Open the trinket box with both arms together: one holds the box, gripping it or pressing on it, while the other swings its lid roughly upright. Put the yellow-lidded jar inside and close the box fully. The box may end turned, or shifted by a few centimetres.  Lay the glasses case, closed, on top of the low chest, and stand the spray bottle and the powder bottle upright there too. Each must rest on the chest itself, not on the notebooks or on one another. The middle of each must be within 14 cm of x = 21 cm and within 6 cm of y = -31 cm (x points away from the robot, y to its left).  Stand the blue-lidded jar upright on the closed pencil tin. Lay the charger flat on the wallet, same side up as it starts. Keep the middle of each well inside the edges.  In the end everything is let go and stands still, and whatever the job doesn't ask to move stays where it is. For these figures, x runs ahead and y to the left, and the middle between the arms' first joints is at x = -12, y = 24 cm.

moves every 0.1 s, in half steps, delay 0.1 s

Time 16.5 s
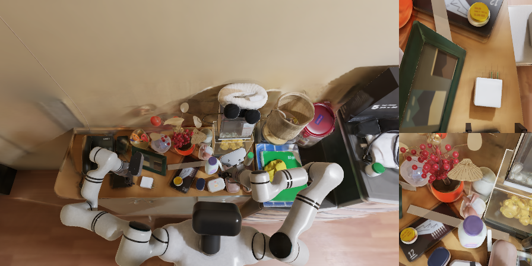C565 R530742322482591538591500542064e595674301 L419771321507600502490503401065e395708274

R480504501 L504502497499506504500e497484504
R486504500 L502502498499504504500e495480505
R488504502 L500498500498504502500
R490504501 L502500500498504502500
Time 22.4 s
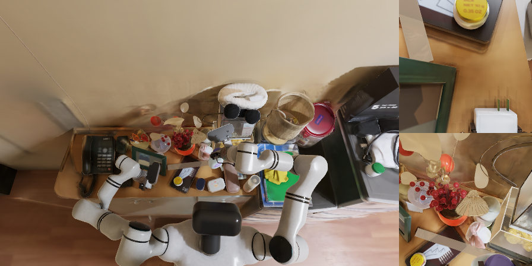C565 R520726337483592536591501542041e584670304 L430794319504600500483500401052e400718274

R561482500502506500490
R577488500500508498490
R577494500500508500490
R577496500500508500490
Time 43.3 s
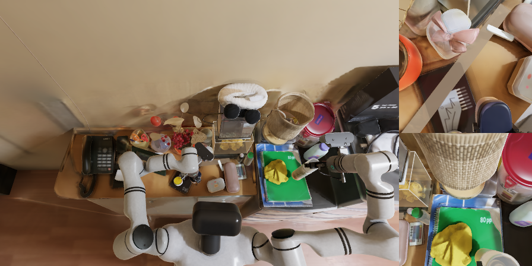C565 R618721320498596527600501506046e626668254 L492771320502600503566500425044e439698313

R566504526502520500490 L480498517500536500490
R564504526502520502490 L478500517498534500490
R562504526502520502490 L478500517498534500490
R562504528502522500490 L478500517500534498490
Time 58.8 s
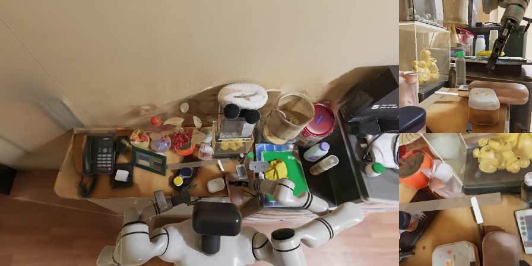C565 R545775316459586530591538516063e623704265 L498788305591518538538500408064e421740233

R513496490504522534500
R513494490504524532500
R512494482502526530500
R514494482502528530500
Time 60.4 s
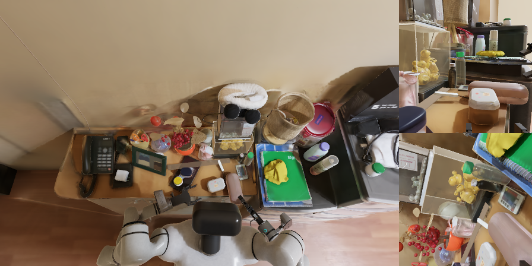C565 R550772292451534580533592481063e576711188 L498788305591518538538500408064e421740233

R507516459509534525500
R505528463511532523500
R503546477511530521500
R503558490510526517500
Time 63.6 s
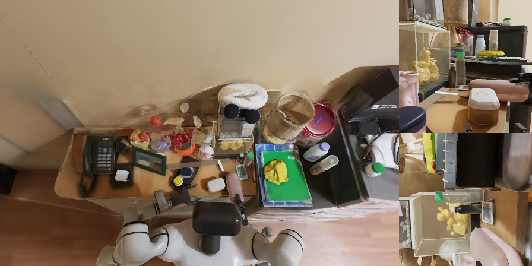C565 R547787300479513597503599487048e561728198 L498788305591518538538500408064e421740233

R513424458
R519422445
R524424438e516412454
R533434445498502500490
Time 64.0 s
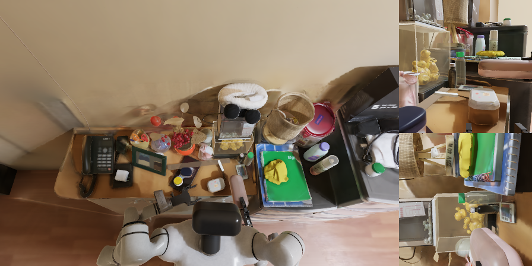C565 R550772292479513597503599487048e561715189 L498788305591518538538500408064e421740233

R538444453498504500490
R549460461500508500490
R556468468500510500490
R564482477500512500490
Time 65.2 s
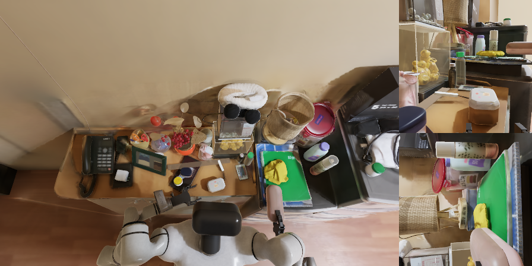C565 R588760277503514599500599486048e567701183 L498788305591518538538500408064e421740233

R570496495500510500490
R572498497500510500490
R570498499502508500490
R571498501502508500490
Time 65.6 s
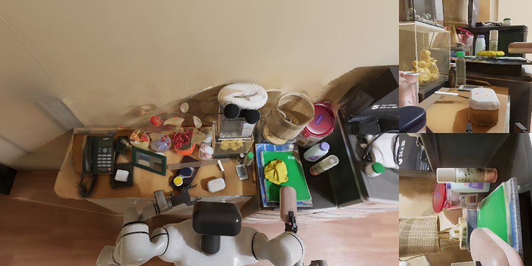C565 R601760276509514599498599486048e571702184 L498788305591518538538500408064e421740233

R571498501502506500490
R571498503500506500490
R571498505500506500490e528516510
R569498505e528518512
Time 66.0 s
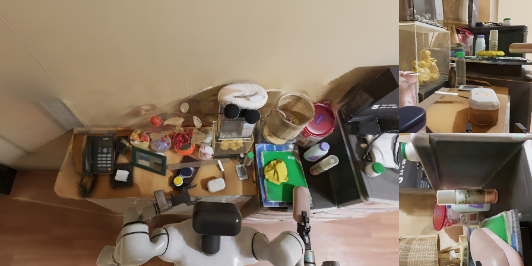C565 R615760276514514598497599486048e577705186 L498788305591518538538500408064e421740233

R569500503502504498490
R569498505502504498490
R571498507502506500490
R571496507
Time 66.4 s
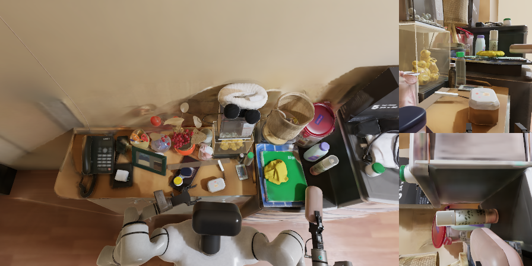C565 R630761276518514597497599486048e583708188 L498788305591518538538500408064e421740233

R569496505502504500490
R566504507502506498490
R560516508
R535534507
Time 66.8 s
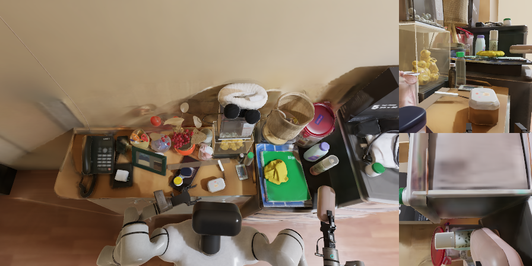C565 R645763277522514597497599486048e591713194 L498788305591518538538500408064e421740233

R513540510
R499536510
R497528508
R499524504
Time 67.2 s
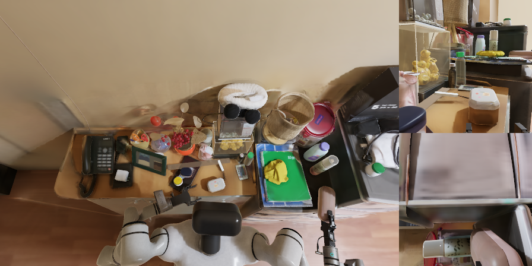C565 R647771278522514597497599487048e595719200 L498788305591518538538500408064e421740233

R497522504
R497516504
R497514504
R499510504
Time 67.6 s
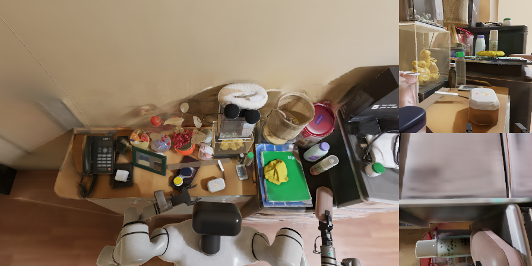C565 R646775278522514597497599487048e596723203 L498788305591518538538500408064e421740233

R499508504
R498508502
R498510502
R498508502
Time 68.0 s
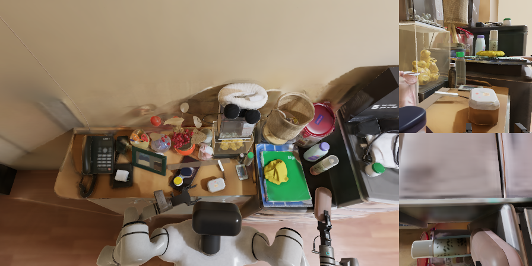C565 R646777278522514597497599487048e596725205 L498788305591518538538500408064e421740233

R498502502
Re493502495
hold
hold
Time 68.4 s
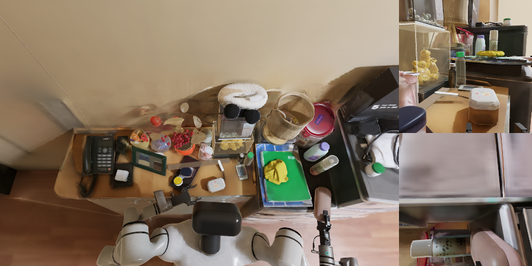C565 R646778278521513597498599487048e596726206 L498788305591518538538500408064e421740233

hold
hold
hold
R500500500500502500517
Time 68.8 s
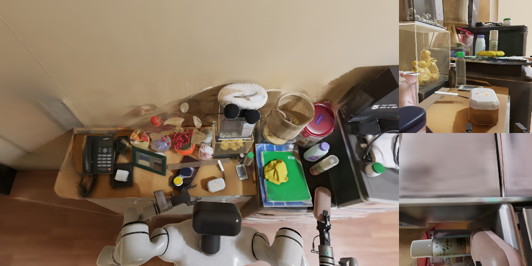C565 R646778278522513597497599487048e596726206 L498788305591518538538500408064e421740233

R500500500500502502517
R500500500500500500515
R502500500500500500505
hold
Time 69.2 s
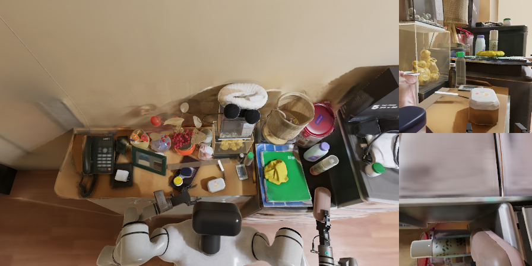C565 R646778278522513597497599487063e596726206 L498788305591518538538500408064e421740233

hold
hold
R497500476496500501500
R492500453492498501500
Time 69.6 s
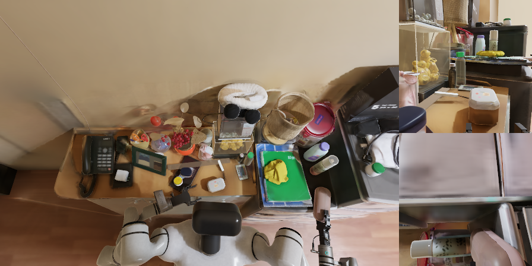C565 R646778278522513597497599487063e596726206 L498788305591518538538500408064e421740234

R488500439490498501500 L519506508
R488498439490498503500 L539510517
R493476461492506503500 L553510521
R502452484494514501500 L553510523
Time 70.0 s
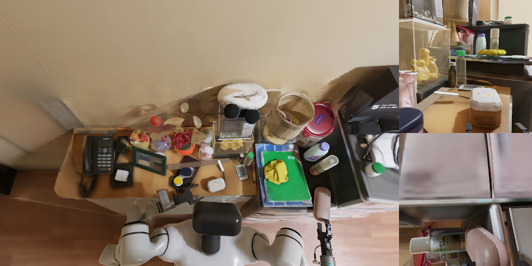C565 R644777268521519596495598481063e594721201 L502790307591518538539500408064e423742235

R507458505494514501500 L547508518
R511478519496510501500 L540506515
R508492531 L534506514
R508498531 L530504510
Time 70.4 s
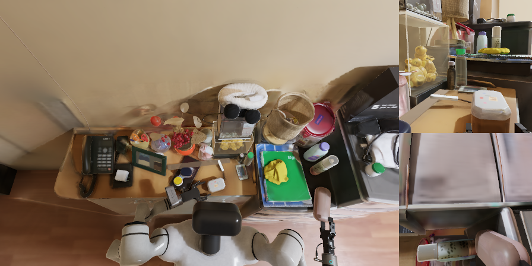C565 R645770270528522594494598479063e587712192 L511791311591518538539500408064e427744239

R506500527 L523504509
R502500518 L515502504e494500515
R502500514 L513502504e490498513
R502500516 L509502505
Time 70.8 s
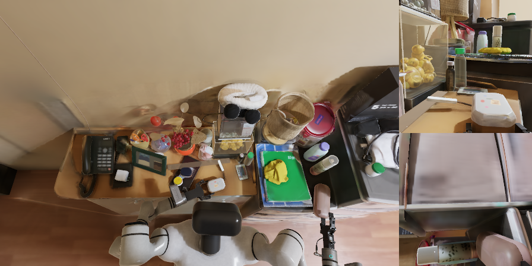C565 R646770274528522593493598479063e588712192 L515792312591518538538500408064e429745241

R502500518 L509502505
R502500514 L510500503
R502502514 L510502503
R502500514 L510502503
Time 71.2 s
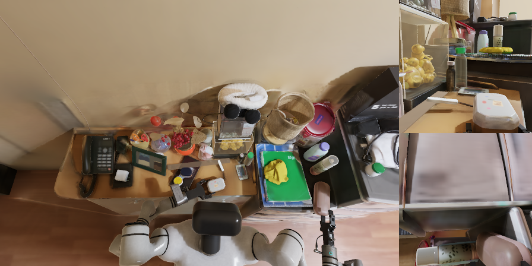C565 R647770277528522593493598479063e588713192 L516792313591518538539500408064e428745242

R502500514 L510502503
R501500510 L508502501e492498513
R501500504 L504502499e489498511
L498500502
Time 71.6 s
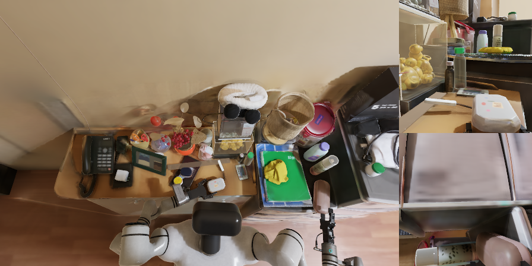C565 R647770279528522593493598479063e589713193 L518792313591517538538500408064e428746243

hold
hold
hold
hold
R493488481500500500460 L500500500500500498460
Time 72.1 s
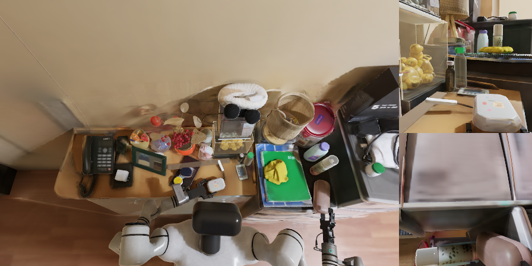C565 R647770279528522593493598479063e589713192 L518793314591518538538500408064e428745244

R487478461500500500460 L500500500500500498460
R470478456499494492460 L500500500500500500460
R453480464498488486466 L500500500500500500460
R437488480500484482478 L500500500500500500460
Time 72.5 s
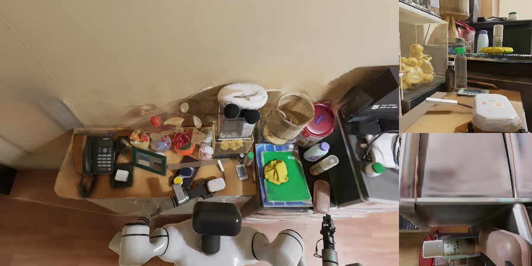C565 R642766273526521594498598479015e586710190 L518793314591517538538500408060e428745244

R430494493499482478492
R426498502501480478500 Le489496508
R426498502501480478500 Le487496510
R426500502501482478500
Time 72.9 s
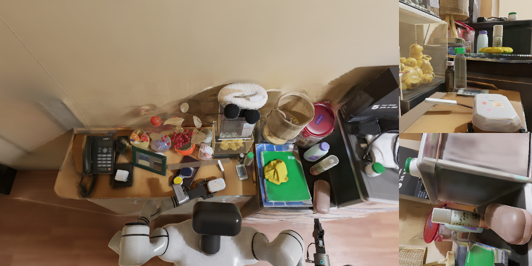C565 R627764272515517597519596480000e581710188 L518793314591517538538500408060e427745244

R428498501499482478500
R428498501499480478500
R427498499501480478500e471506496
R425498500501480478500e467506496 L502500498500494500490
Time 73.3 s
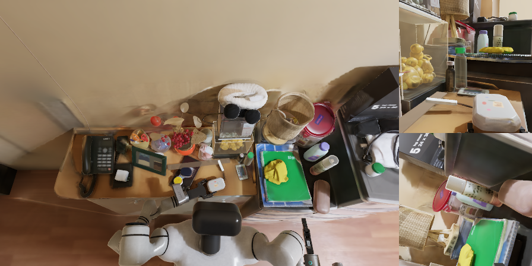C565 R612764272503516599538591484000e576710187 L518793314591517538538500408060e427745243

R428496501501480476500 L502500498500486500490
R428496501499480476500 L501500496498478500490
R428498501499480478500 L501502496498472500490e530496436
R427498499499480478500 L501502496500470498490
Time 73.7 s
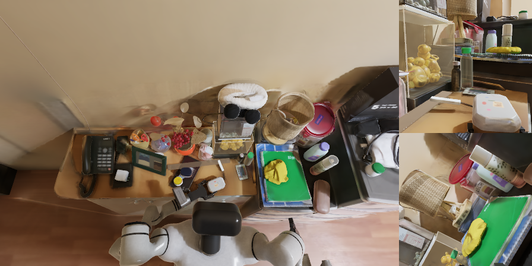C565 R599763272493516598553584490000e571709186 L518792313586518548548501412060e430745237

R428498501501480476500 L501502496498468498490
R428498501501480476500 L501500496498470498490
R428498501501480478500 L501500496498472498490
R430502505499480476500 L502500498498482498490
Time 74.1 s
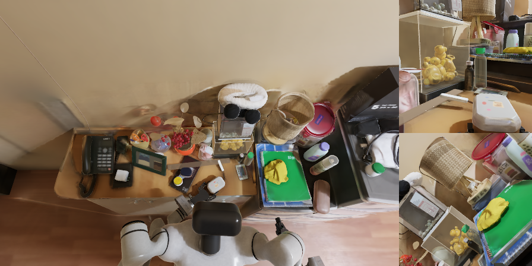C565 R583762273480518596569572501000e566707185 L518792313573517566567501425060e440743224

R429506509499480474500 L502500500498494498490
R431508513501478474500e468500502 Le479502507
R432510517501478474500e470504504 Le475502509
R436514523500478472500
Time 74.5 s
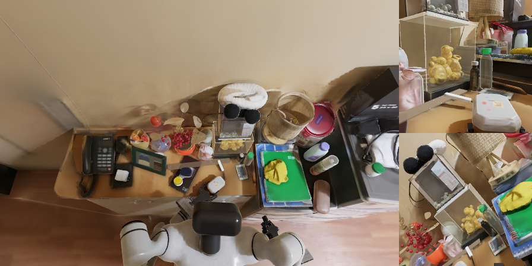C565 R570763275470522593579560512000e562706185 L518792313572517568569500427060e443742222

R437518524500476472500
R441522530500476470500
R444522534500476470500
R446524537500476470500
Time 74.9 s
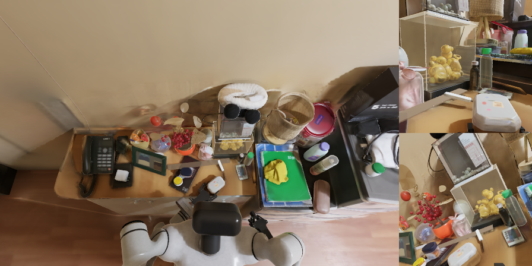C565 R557767280460530587587543526000e559708186 L518792313572517568569500427060e441742222

R449526539500476470500 Le481500509
R453528542500476470500 Le481500509
R455530544500476472500
R456530546502476471500
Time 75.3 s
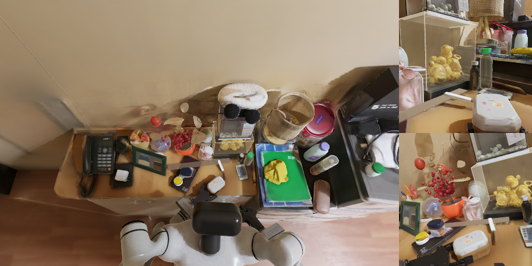C565 R547773288452540579588525541000e561711187 L518793312572517567569500427060e439743223

R456530546502474469500
R458530546502476471500
R460532546505478473500e523554533
R465534541503484479500 Le485500508
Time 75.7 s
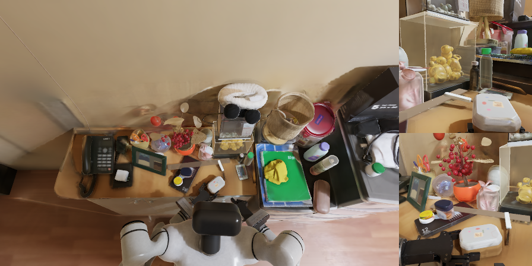C565 R538780296448549570583508555000e567720191 L518792313572517568569500427060e439743223

R474532536502490488500 Le483500508
R479528527501494494500
R488516516
R492512513e521508507
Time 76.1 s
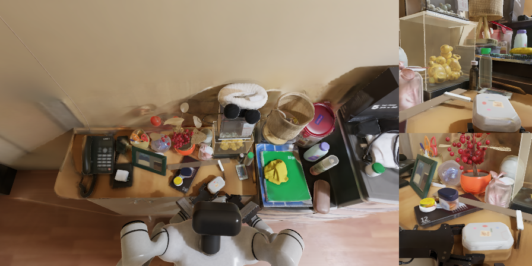C565 R533786302447553567579501561000e568728197 L518793312572517567568500427060e437743224

R494518513e525506509
R493520509
R493514507
R495510509
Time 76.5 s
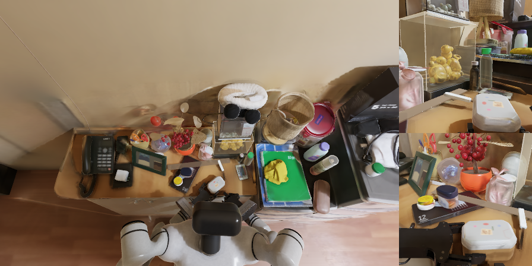C565 R531789304447553567579502561000e571730199 L518792313572517568569500427060e437743225

R495510509e519502506 Le487500508
R495508507e525502505 Le485500508
R497510504
R499510504
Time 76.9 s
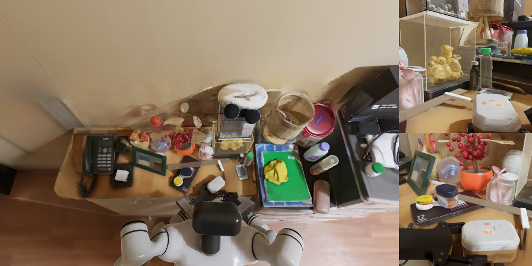C565 R530791306447553567579501561000e574731200 L518792312572517567569500427060e436743225

R499506504
hold
Re510498501
Re510498499
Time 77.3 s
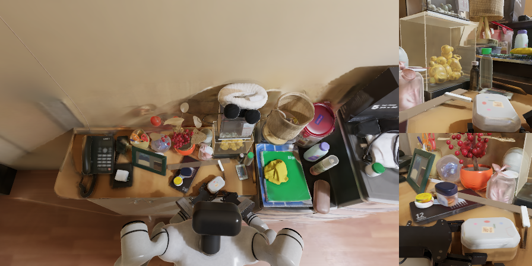C565 R530792306447553567579501561000e574731201 L518792313572517568569500427060e436743226

hold
hold
hold
R492500513
R483498526502502498500
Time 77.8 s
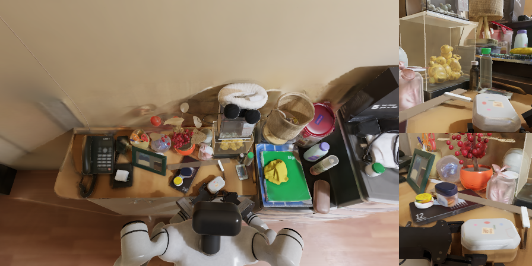C565 R530793307448553567579501561000e574732202 L518792312572517568569500427060e435743226

R485496524
R490494515e513508510
R497492506e525502507
R498488502
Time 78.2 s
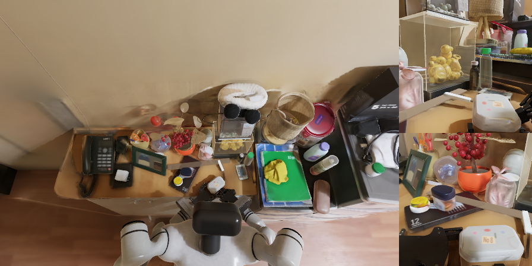C565 R528792310449553568580501560000e573734204 L518792312572517568569500427060e435743226

R498484502
R496482503
R497480506e508502503
R493476511e509504507
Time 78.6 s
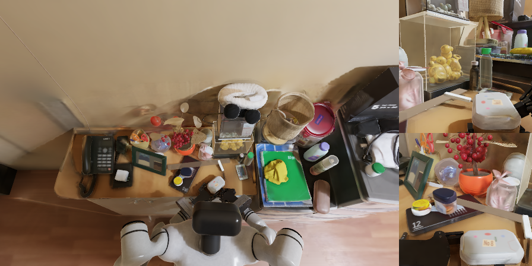C565 R527789310449553567580501560000e574734204 L518792313572517568569500427060e435743226

R488472516
R481466523
R476466533
R471468540e487530540
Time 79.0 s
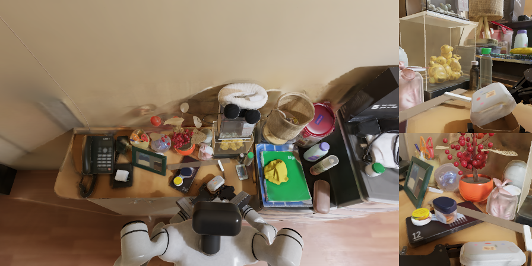C565 R525784314449554567580500561000e572736206 L518792313572517568569500427060e435743226

R470478544e498532547
R467486543
R470494536
R474496532e503520538
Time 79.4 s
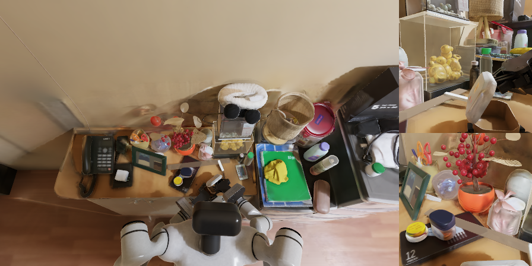C565 R519781321449553567580500561000e569741213 L518792313572517568569500427060e435743226

R490496513e529510522
R501494496
R519492475
R526486464e555476471
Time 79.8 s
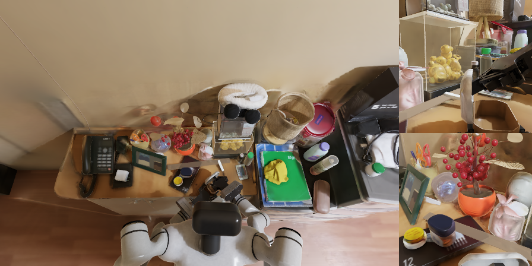C565 R518780322449553568580500560000e573743217 L518792313572517568569500427060e435743226

R519478487e546490500
R510474517
R498464547500496498500
R494464559
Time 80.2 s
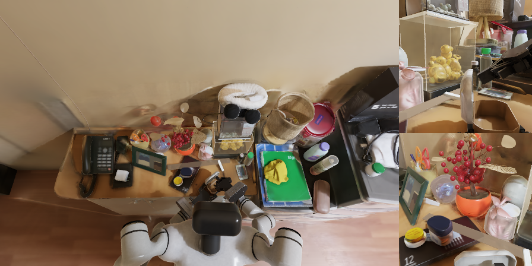C565 R522776324449555567580501560000e579743222 L518792312572517568569500427060e435743226

R486456560497492494500e529530627
R483458555490488489500e547518655
R484462528489478479500
R480468501483474478500
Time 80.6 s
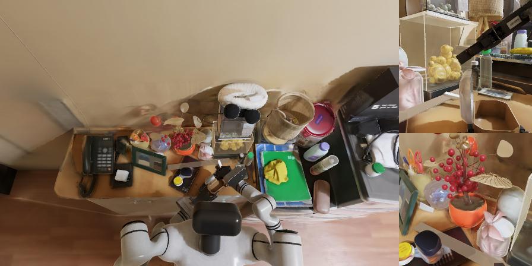C565 R520769334449563559576500565000e584746247 L518792312572517568569500427060e435743226

R480476472483474478500
R481480460485472478500e530452623
R484486470487476479500e526448604
R492490489491478481500
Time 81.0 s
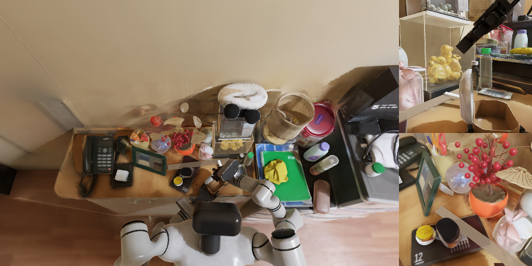C565 R517766328450575543565500576000e587741269 L518792312572517568569500427060e435743226

R484492502491476481500
R475492509489470479500
R465492511491466481500
R465494507494466483500
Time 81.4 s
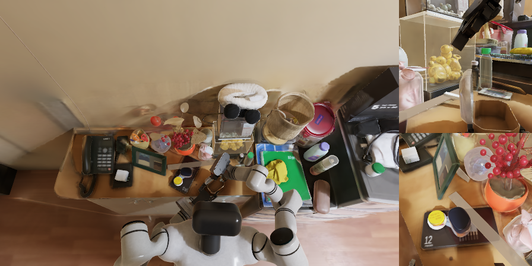C565 R513765328454585528549498587000e584731286 L518792312572517568569500427060e435743226

R462498501496466482500
R460500499496466484500
R457504496498464486500
R455504494498464486500
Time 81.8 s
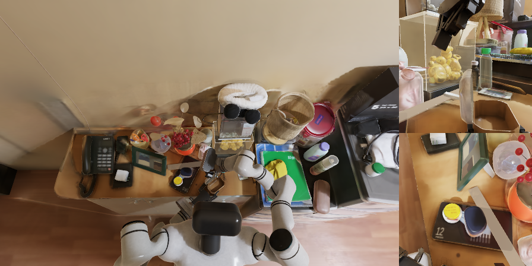C565 R506766328460591514526497597000e576722297 L518792312572517568569500427060e435743226

R452506490498464486500
R453504492500464488500
R453506492500464488500
R455506492498464488500
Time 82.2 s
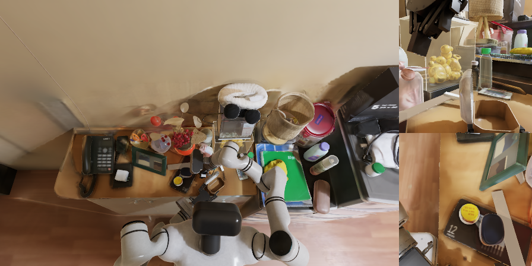C565 R498768327467594503499496600000e566714303 L518792312572517568569500427060e435743226

R471502494499478492500
R475500495499482494500
R473504495499478492500e465464509
R471504494499480494500e463462507
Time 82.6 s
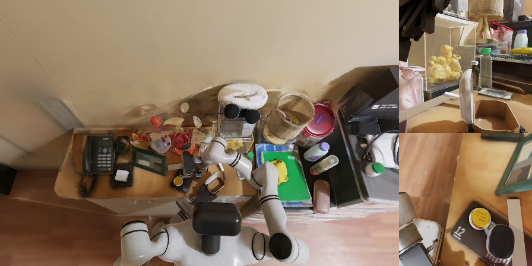C565 R492769326473596496481498598000e557708305 L518792312572517568569500427060e435743226

R480498499501488496500
R486500502501490496500
R486500498499488496500
R486502498499490496500
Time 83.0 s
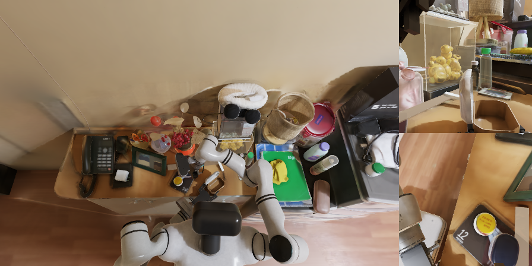C565 R488769325477597494471499596000e551703305 L518792312572517568569500427060e435743226

R484500498502490498500
R484500498502490498500
R486502498499490496500
R490500499500494498500
